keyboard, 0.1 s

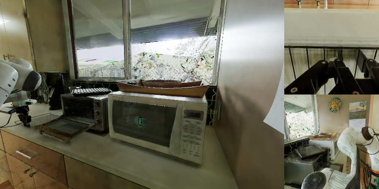R -913 408 846, 3 100 5, -92 1 38, 30. Camera 422, 0 18 98, 100 0 0

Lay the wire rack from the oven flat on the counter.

> z14
